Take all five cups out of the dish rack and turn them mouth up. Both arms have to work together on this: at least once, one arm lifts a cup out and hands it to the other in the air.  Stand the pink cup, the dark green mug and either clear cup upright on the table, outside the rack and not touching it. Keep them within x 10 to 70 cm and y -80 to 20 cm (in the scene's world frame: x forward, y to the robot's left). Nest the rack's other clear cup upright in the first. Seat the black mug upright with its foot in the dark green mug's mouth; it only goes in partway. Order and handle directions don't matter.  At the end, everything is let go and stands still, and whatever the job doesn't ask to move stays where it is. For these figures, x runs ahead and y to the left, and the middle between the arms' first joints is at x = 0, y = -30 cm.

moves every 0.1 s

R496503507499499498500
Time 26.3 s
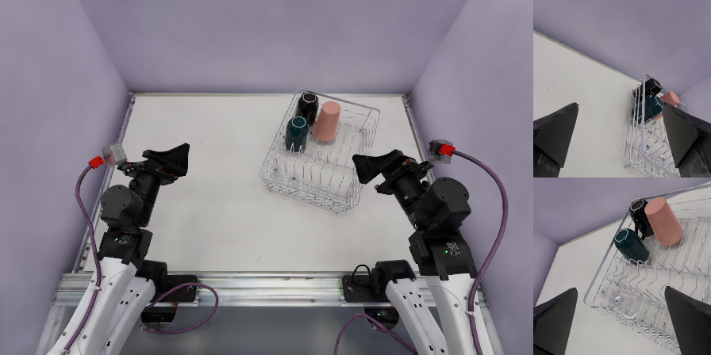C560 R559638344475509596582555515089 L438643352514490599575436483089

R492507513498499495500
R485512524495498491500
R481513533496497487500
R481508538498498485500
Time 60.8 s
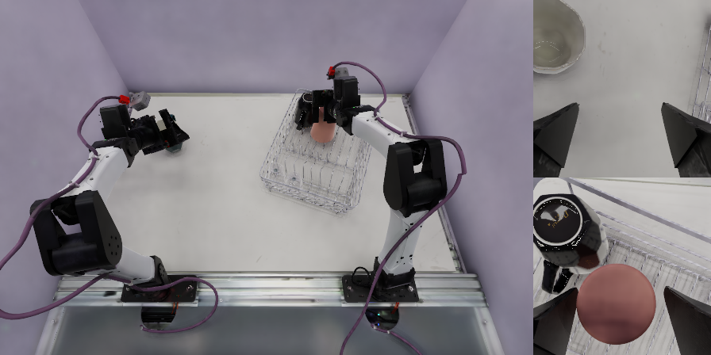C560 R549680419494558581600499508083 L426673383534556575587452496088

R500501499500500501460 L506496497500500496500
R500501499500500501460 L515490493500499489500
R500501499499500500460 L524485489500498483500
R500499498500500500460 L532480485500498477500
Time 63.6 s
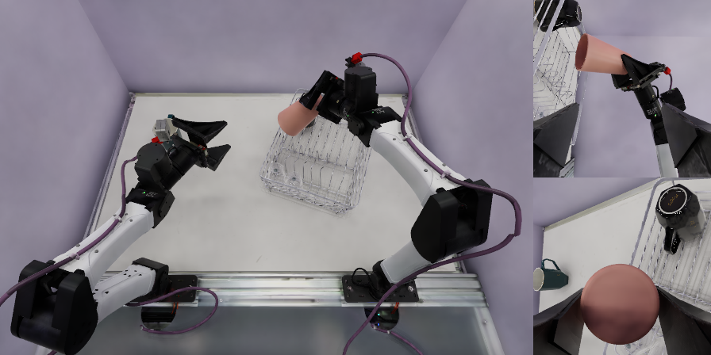C560 R528647397464543583579561502067 L469642363554502584500400503088

R462480481502498533490
R463480481502498533490 L502502501
R463479481502498533490 L502503501
R464477481502498533490 L501504501
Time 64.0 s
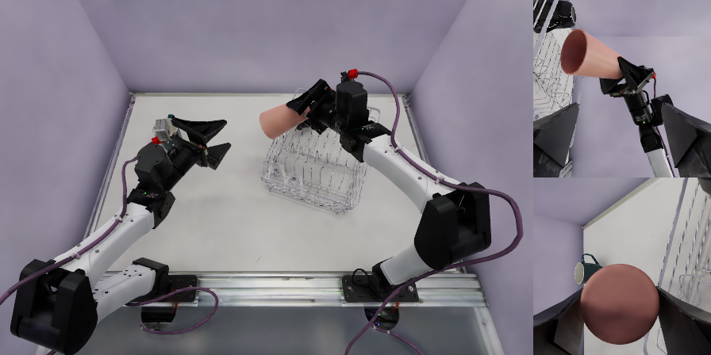C560 R517649392454535582559580499067 L469641363554499584498400501088

R465476481502498533490 L500505502
R465474481503499533490 L500505502
R467474481503499532490 L500503501
R471474482503499530490
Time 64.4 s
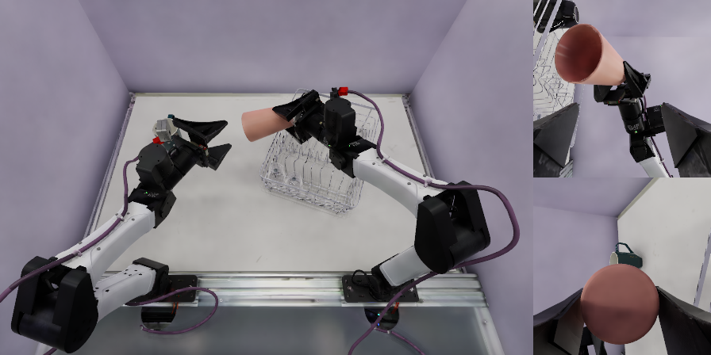C560 R507649387446525580539592497067 L469642364554501584499400502088

R479474487504500526490
R485476491504501522490
R489480493504502519490
R490486494503502515490
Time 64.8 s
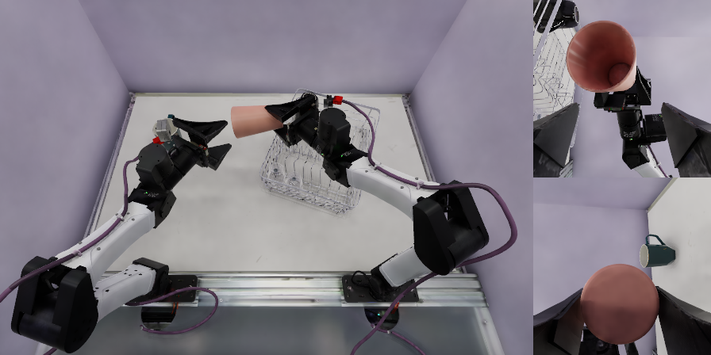C560 R500644382441512580517599498067 L469642364554501584499400502088

R492491495502501513490
R493495496501501511490
R496498498501501508490
R495501497500501507490
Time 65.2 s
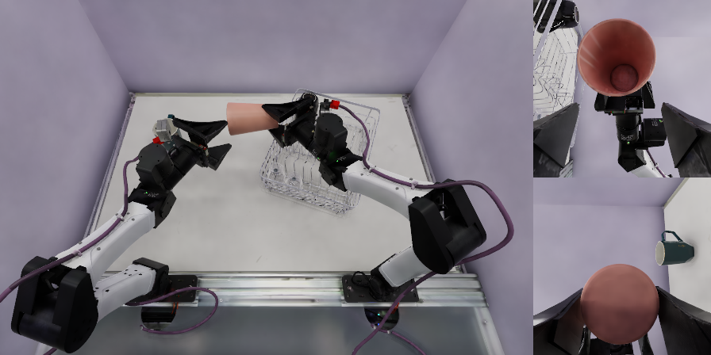C560 R497643381441506580507600498067 L469642364554501584499400502088

R494500496500501507490
R495501496500501507490
R497502497500501505490
R500502499501501503490
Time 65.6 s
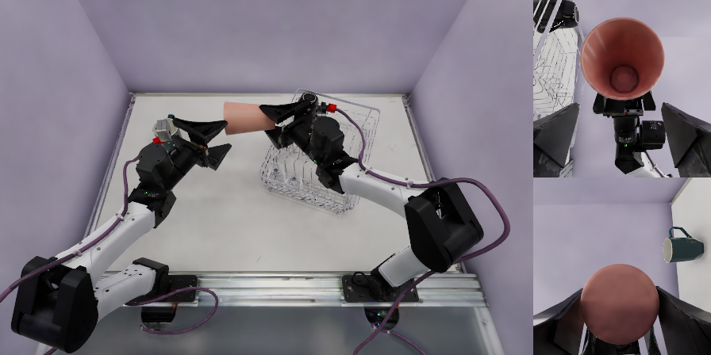C560 R496642380440503580502600498067 L469642364554501584499400502088

R502502500
R502502499
R501504499
R501504500
